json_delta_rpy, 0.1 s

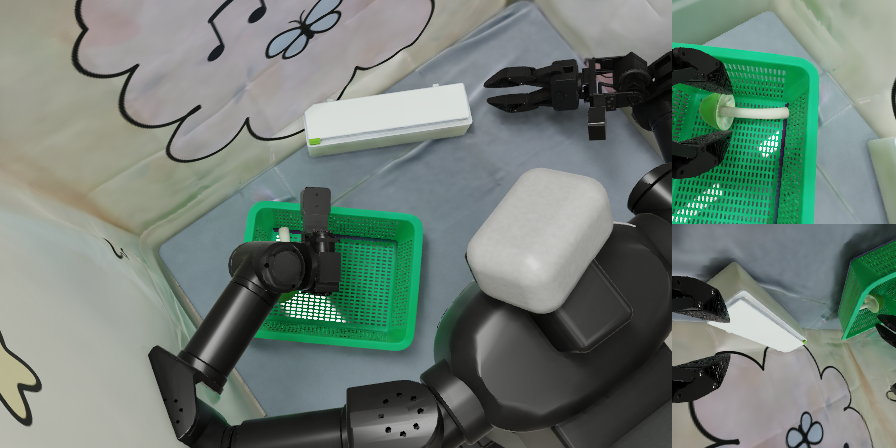R 364 -288 151, 57 73 -37, 54 1 84, 38. L 319 219 117, 26 11 -96, -57 -79 -24, 44. Camera 142 247 1434, 14 -10 -98, -58 -81 0

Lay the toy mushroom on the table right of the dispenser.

{"right": {"grip": 0.42}, "left": {"position": {"x": 4.5, "y": 0.4, "z": -16.6}, "rotation": {"roll": 0.2, "pitch": 0.1, "yaw": 0.6}, "grip": 0.49}}
